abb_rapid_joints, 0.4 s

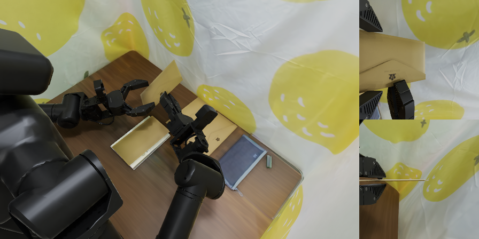R joints 8 -32 -2 -123 -76 47 22, 414 -49 174, 41 91 -10, 61 -36 -71, 12. L joints 12 34 -34 -118 14 -10 13, 415 15 144, 86 -50 6, -50 -87 0, 104. Camera 57 -451 838, 40 38 -84, 68 -73 -1
T_ROB_R: MoveAbsJ [7.5,-31.7,-2.0,-122.8,-75.9,47.2,21.6], vmax, fine, tool0;
T_ROB_R: g_MoveTo 12.1;
T_ROB_L: MoveAbsJ [11.9,33.7,-34.3,-117.8,14.3,-10.0,12.6], vmax, fine, tool0;
T_ROB_L: g_MoveTo 103.7;

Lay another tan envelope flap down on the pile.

T_ROB_R: MoveAbsJ [7.3,-31.7,-1.7,-122.5,-75.6,47.1,21.7], vmax, fine, tool0;
T_ROB_R: g_MoveTo 0.0;
T_ROB_L: MoveAbsJ [12.0,33.7,-34.3,-117.8,14.3,-10.0,12.7], vmax, fine, tool0;
T_ROB_L: g_MoveTo 107.8;
